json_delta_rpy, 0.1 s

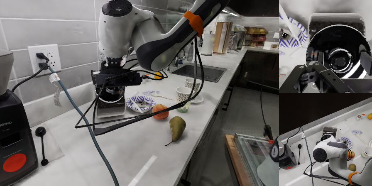R 637 -78 167, 32 -50 -81, 84 54 0, 67. Camera 363 493 413, 23 -89 -40, -96 -27 3

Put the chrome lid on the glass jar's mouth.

{"arm": {"position": {"x": -5.2, "y": 8.2, "z": 9.4}, "grip": 0.75}}
